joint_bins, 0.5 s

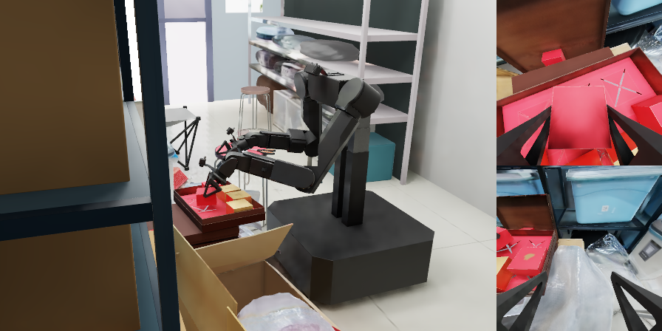R joints 13 18 -13 -109 -22 6 32, 388 -337 111, 92 1 -39, 0 -100 -2, 99. L joints 35 -1 -48 73 18 27 -60, 550 -19 77, 63 -14 -77, -29 -95 -7, 80. Camera 989 1685 829, -32 -88 -34, -94 34 0

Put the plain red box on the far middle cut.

128 128 128 128 128 128 128 253 127 130 128 115 132 123 143 198
